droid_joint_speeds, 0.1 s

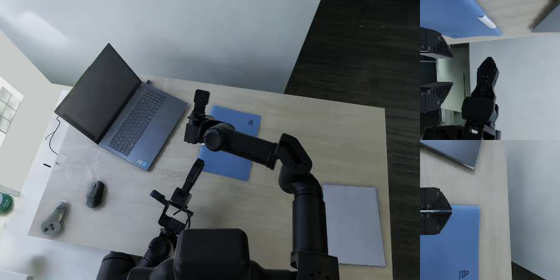R joints -79 -12 91 -75 -131 4 -76, 602 6 120, 53 -13 -84, -23 -97 0, 2. L joints 25 19 -25 -120 91 -5 -7, 408 38 134, 88 -48 5, -5 0 100, 39. Camera 74 -16 1228, 37 1 -93, -1 -100 -2

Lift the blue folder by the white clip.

[0.16, 0.02, 0.09, -0.02, 0.11, -0.08, 0.14, 0.76, -0.02, 0.05, -0.02, -0.01, -0.10, 0.02, 0.05, 0.64]
